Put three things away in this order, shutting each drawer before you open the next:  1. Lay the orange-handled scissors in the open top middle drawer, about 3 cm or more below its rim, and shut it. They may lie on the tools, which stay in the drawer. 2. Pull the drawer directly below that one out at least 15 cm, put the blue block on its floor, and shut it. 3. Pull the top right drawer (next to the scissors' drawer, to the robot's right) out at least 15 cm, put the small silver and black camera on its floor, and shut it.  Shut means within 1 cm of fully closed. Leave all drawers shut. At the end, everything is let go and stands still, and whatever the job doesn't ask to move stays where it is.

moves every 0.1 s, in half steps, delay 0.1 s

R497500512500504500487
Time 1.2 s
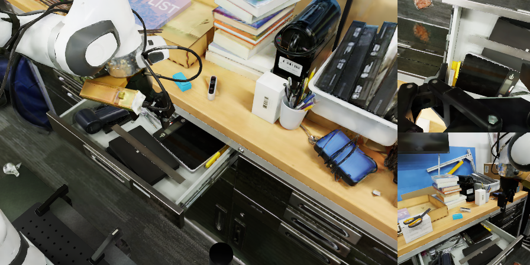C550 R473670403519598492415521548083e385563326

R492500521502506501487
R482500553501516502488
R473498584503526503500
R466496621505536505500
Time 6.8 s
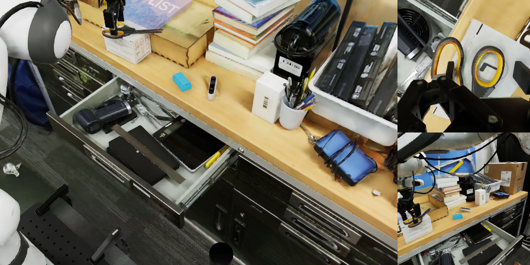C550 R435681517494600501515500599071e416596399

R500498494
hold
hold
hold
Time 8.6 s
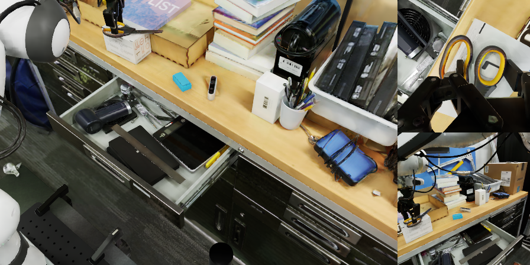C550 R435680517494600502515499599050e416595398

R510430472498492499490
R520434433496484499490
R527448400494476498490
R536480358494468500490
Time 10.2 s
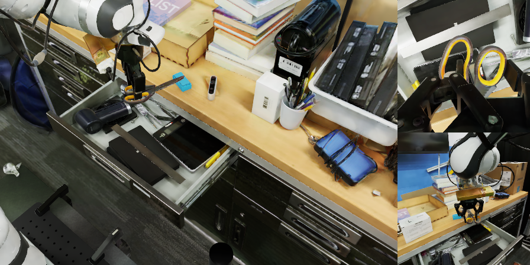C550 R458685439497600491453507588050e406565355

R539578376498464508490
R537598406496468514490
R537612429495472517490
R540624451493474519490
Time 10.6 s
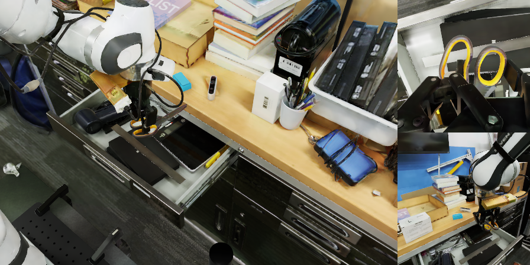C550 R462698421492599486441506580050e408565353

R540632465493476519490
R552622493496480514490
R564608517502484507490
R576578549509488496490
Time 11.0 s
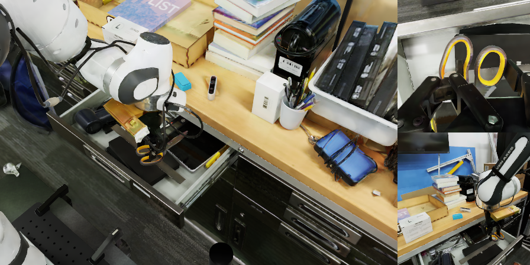C550 R466716415485597483434503575050e418569360

R583556568513490489490
R583538578516492486490
R582530580517492484490
R582530580517494482490
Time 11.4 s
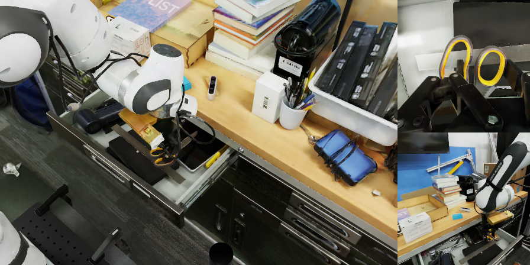C550 R474724424489599490433500574050e426575367

R583532578517494482490
R577540570515494483490
R570546564512494487490
R556548548507494489490
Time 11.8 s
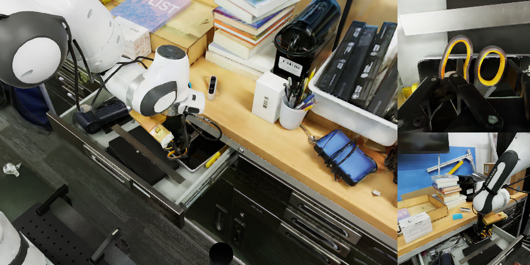C550 R483729434496600499434498575050e431580371

R544546537502492492490
R535534524500492494490
R530520518500492494490
R527508515500494494490
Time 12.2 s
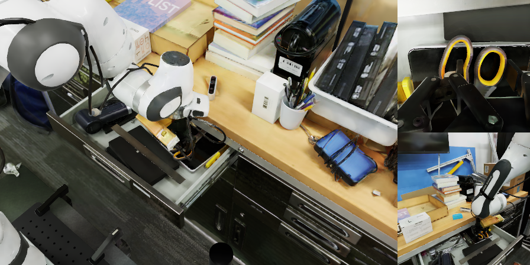C550 R485733435496600500433498574050e434583374

R523502514500494494490
R522500512500494494490
R522500512500494494490
R518502511499494496490
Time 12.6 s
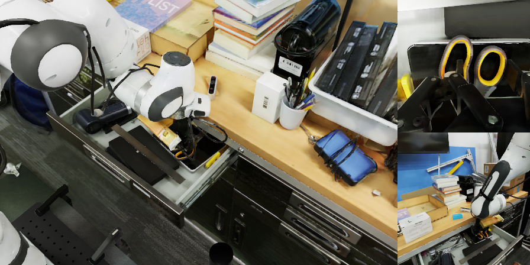C550 R486733436498600500432499573050e435584375

R512504507
R505504505
R502504501
hold
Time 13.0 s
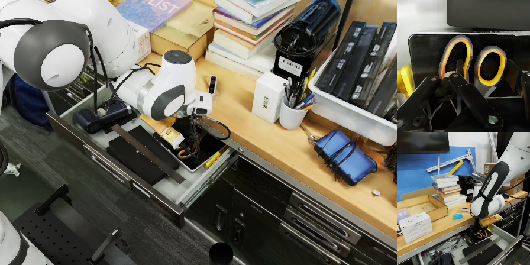C550 R488734437499600500431500572050e435585376

hold
hold
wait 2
R498496499500500500514
R498496499500500500511
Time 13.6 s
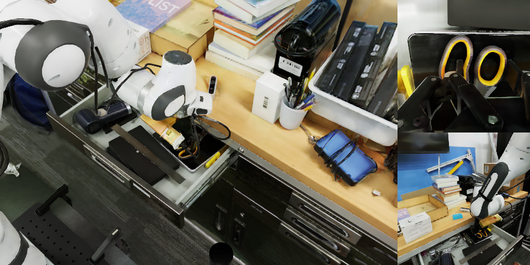C550 R488734437499600499431500572050e435585376

R498496499500500500511
R498496499500500500506
R499486498
R497474497
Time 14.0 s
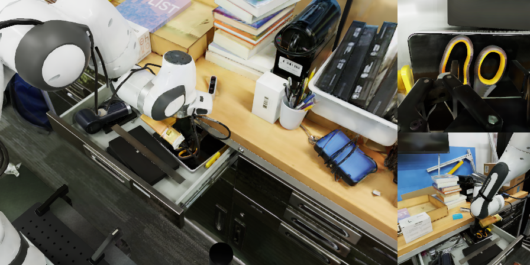C550 R488734437499600500431500572061e435585376

R495444495
R491418487
R475412462499502504460
R461416438498502508460
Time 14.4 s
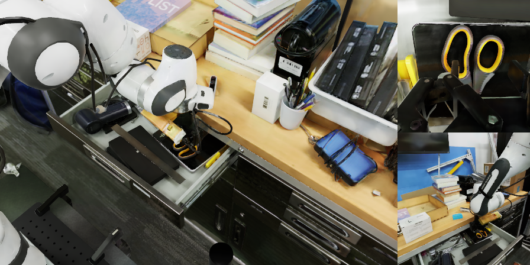C550 R490725438501600501431500572054e432580372

R437438394499502512460
R423458363500504516460
R409470337499504518469
R402474323501506519478
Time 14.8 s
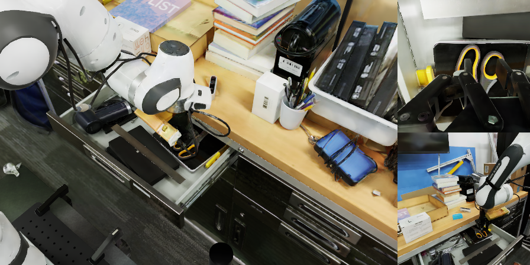C550 R483720421495600500432497573019e425573362

R399472326509510521486
R401470335519516524495
R416472364535526526500
R429474392546534529500
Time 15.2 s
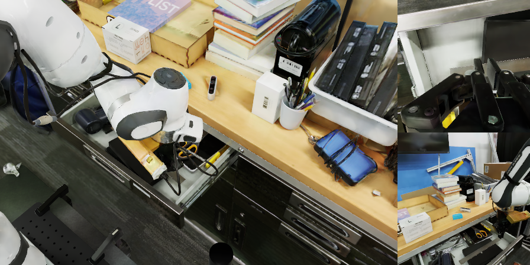C550 R473718401485599508438484577010e418567353

R445476419556540531500
R454478438560542532500
R464480455562542533500
R470482465562542531500
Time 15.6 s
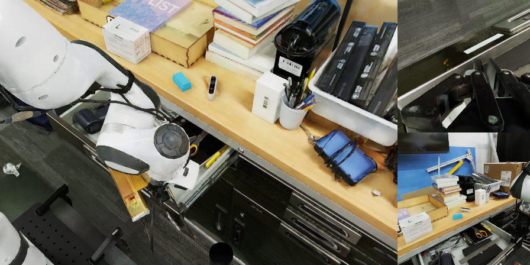C550 R467717389474589538460454580010e415565346

R475504471553536527500
R480528474542530521500
R485562479527520514500
R488588484516512510500
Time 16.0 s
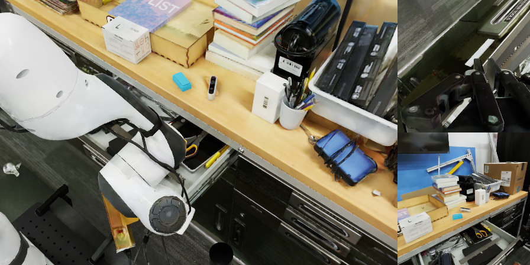C550 R464718383474575561478434572010e421567343

R501580504511506507500
R519566522507504506500
R534540536507504504500
R540522546506504502500
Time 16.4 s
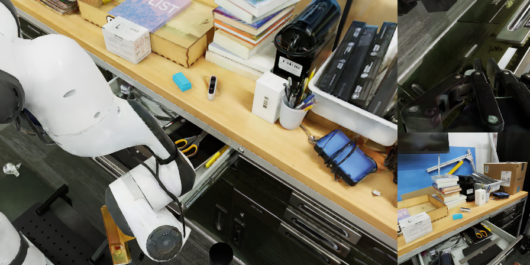C550 R463729382473573562481432571010e432572346

R538508552508504502500
R536502553508504502500
R539500564512506503500
R547498579518508503500
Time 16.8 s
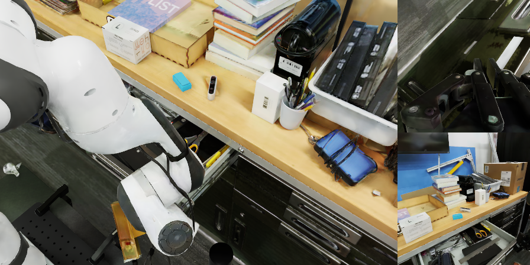C550 R467730387473573563480432570010e436575349

R563496606528510503500
R574496627534510503500
R586494645541510503500
R593494655545510504500
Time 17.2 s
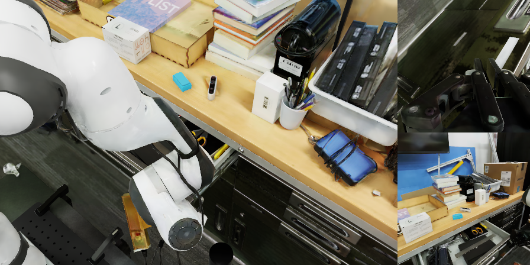C550 R476729401475564572483423562009e442580352

R596494660547510502500
R598496659549512503500
R599496657549512503500
R598498652549512503500
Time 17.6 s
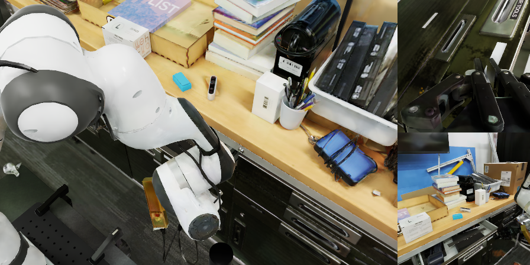C550 R486729419477551583484414548009e450587355

R592498636541510503500
R587498623534510503500
R572498594524508502500
R558496571518506503500
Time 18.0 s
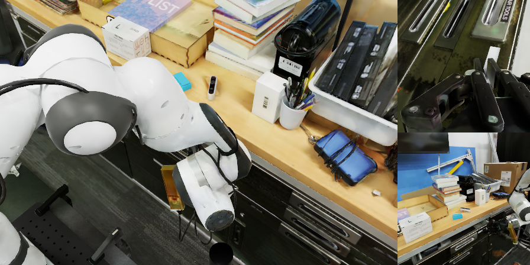C550 R496729435479538590485408536009e457597358

R540496546512506503500
R525494529509506505500
R518494519507506506500
R514494516506506508500
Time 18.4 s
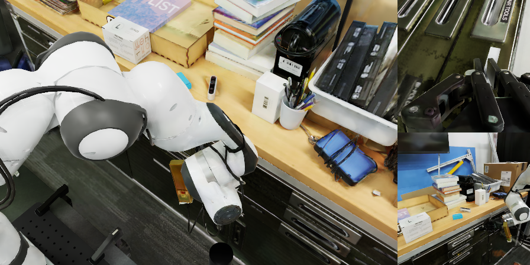C550 R499729439479537591483407534009e459600359

R515494514506506508500
R515494514506506508500
R513494514507506506500
R511494511505506503500
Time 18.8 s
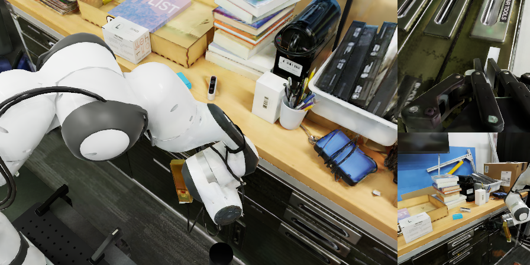C550 R500729440479535592486406532009e460601359

R510494509
R505494503
R504494501
R501496498
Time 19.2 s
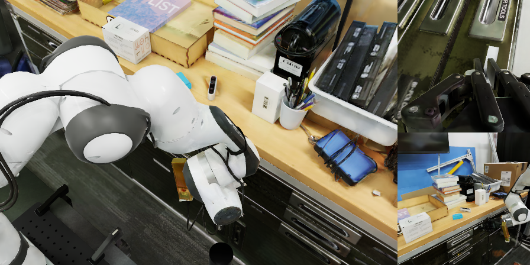C550 R501729441481533592488406531009e460602359

R499498498
R497498497
R497498497
R497498497
R497498497
R497498497
R497498497
R497498497
R488504497501498502528
R479508494503496505528
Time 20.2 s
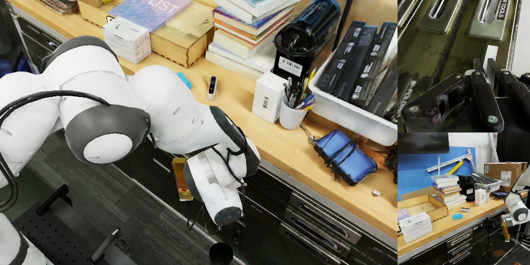C550 R502729441481533592488406531011e461602358

R452526493507492512526
R428546491512486518517
R411580499523482523509
R405606506533478525500
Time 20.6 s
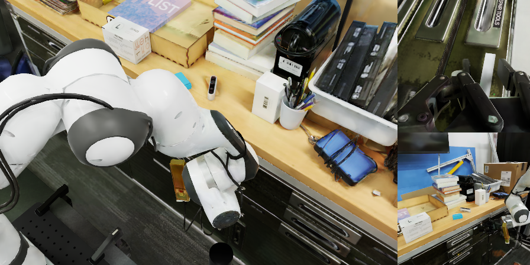C550 R495730441476526593493404526037e463608358

R430616521539480519500
R456618532543482511500
R479600532536488505500
R493580527527490501500
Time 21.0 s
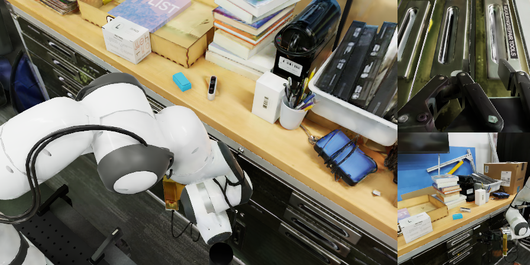C550 R487743445469506595501400507037e470625357

R495554517517492498500
R496532507509490496500
R491520502505490495500
R488516497503492497500
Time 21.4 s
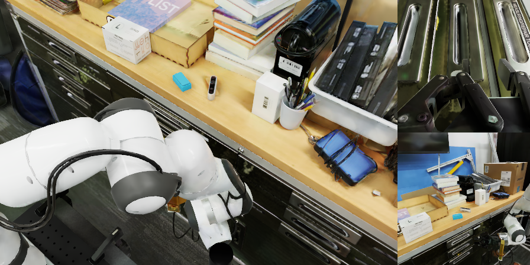C550 R488748447468500595502400501037e472636357

R483516495501492498500
R479518494501492498500
R483516495
R488512497
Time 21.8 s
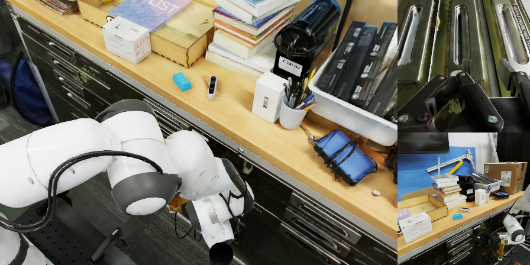C550 R487749447465500594501400501037e472638357

R494508498
hold
hold
hold
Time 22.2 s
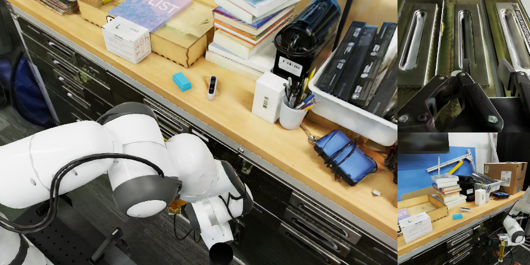C550 R486750447465500594501400500037e472639357

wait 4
R495498511
R492498523
R487500540
R484504552
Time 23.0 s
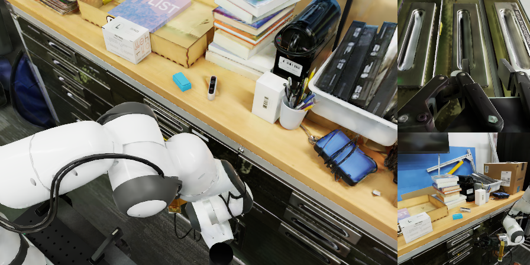C550 R486749449464498593501400499037e472639358

R486508554
R490516551494504498500
R497518543494506498500
R501520533494506500500
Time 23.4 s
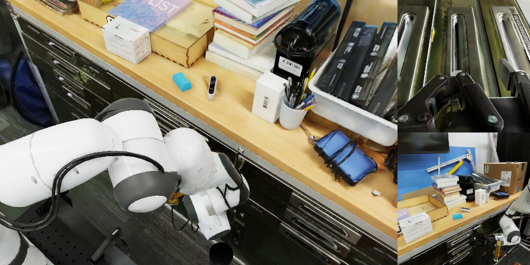C550 R482747455463497593501400497037e472639360

R505520522494508500500
R509522515494508500500
R510522511494506498500
R510520511494506498500
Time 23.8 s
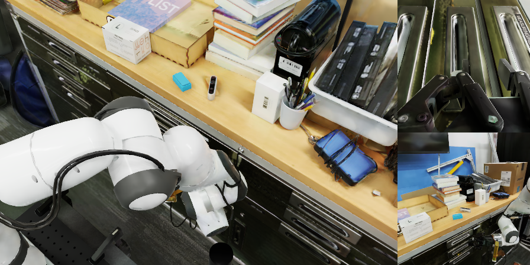C550 R482747457463497593501400497037e471639361

R510520511494506498500
R510518511494506498500
R506516510494504498500
R502510507
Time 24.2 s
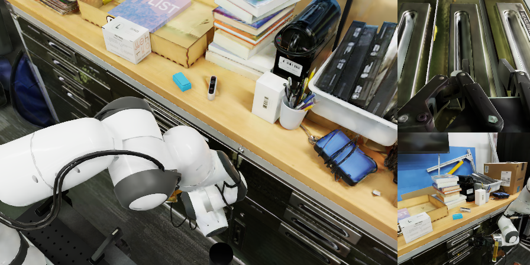C550 R483749457465499594500400499037e471640361

R501506504
hold
hold
hold
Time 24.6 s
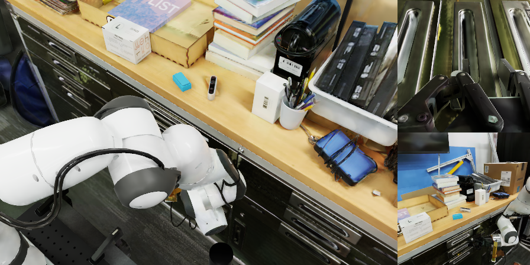C550 R483750458465500594500400500037e471640362

hold
R501498498500500500462
R501498498500500500462
R501496498500500500464
R501496498500500500473
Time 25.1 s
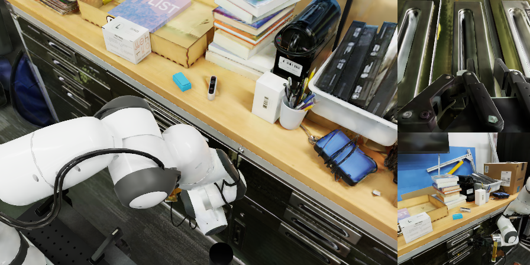C550 R483749458465499594500400499022e471640362

R501500498498500499477
R501500498498500499477
R496498493498500499477
R491496487
R479494472
R466492456498498499490
R447492434498496499490
R430490413498494499490
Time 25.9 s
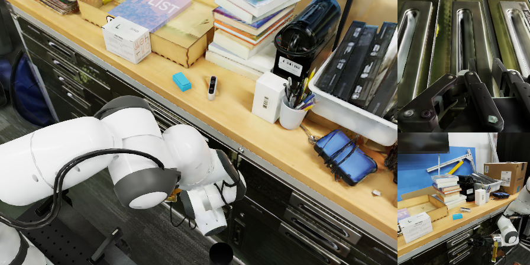C550 R482749457466499594500400499022e471639361

R416490397498492499490
R406490386498490501490
R403490381498488501490
R401490381498486501490
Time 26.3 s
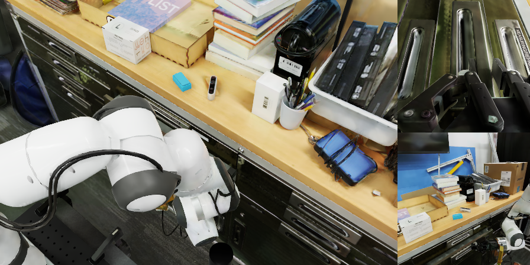C550 R472749445464499593500400499023e472635357

R405492382498486501490
R407492384498488499490
R414494394498488499490
R422496405498490499490
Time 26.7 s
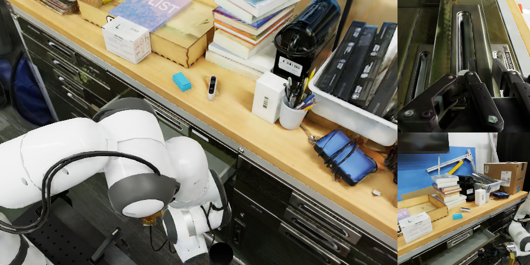C550 R463749434461499592500400499023e473633353

R438498423498490499490
R450500439498492499490
R462500455498492499490
R472500466498494499490
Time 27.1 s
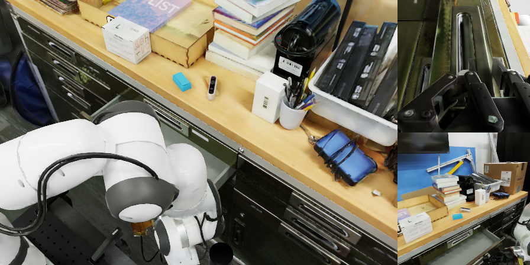C550 R458749428460499592500400499023e473632351

R475500469498494499490
R477500471498494499490
R477500471498494499490
R477500471498494499490
R478500473498494501490
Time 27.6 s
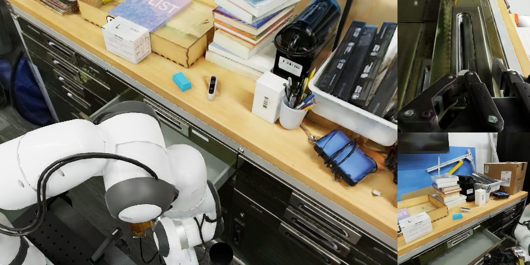C550 R457749427459499591500400499023e473631351

R481500476498494501490
R485500479
R484500481
R484500481
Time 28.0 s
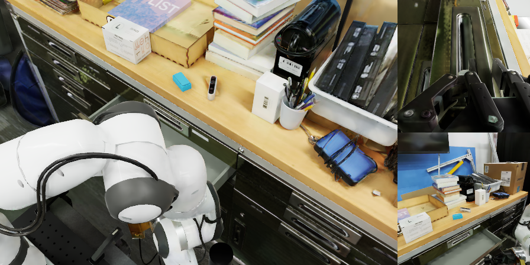C550 R457749426459499591500400499022e473631350

R484500481
R484500481
R484500481
R484500481
R484500481
R484500481
R484500481
R484500481
R487500480498496501521
R487500480498496501521
R487500480498496501521
R490496485498496499515
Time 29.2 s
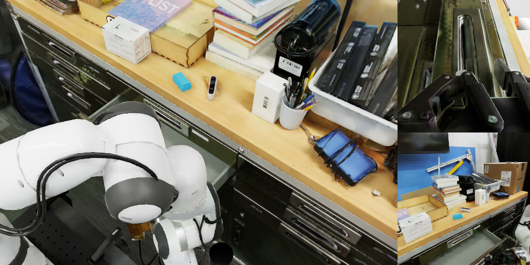C550 R456750424458500591500400500037e473631350

R497492487500498500507
R507488483
R521476468497500497500
R535464455493500496500
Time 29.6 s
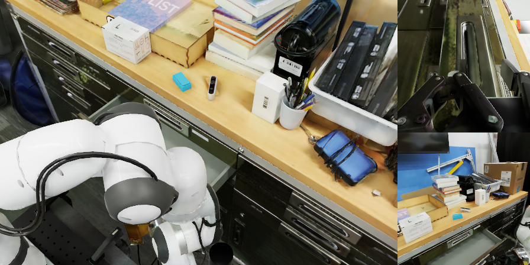C550 R455751421457501590500400501043e473630349

R548432451481498493500
R557404449472496490500
R557378465456496493518
R553362481447496498518
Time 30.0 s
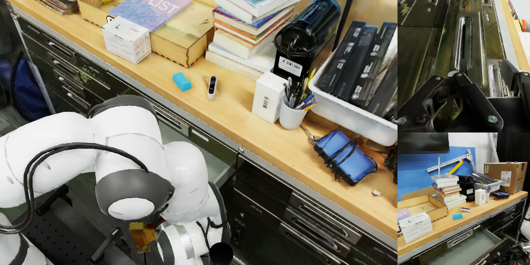C550 R463744413457512589496401511045e469618349

R535362518437498510516
R519370546432502521508
R504382571430506531500
R497394582428508537500
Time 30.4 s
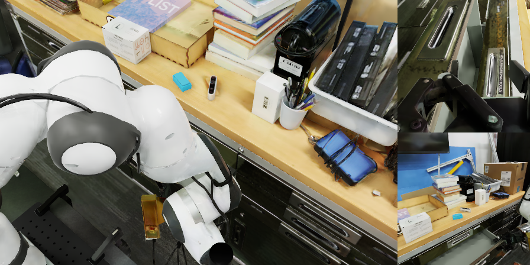C550 R470725419454537580505411544062e454592354

R497400582430512539500
R501406581431514542500
R509408581431518540500
R515410583431522540500
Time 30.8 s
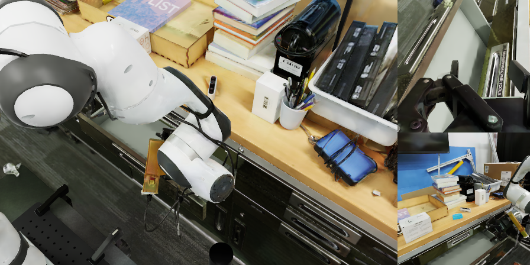C550 R470714429449552568521430569062e441581359

R528414590433528536500
R536416599434534532500
R543422603435542526500
R549428604437548520500
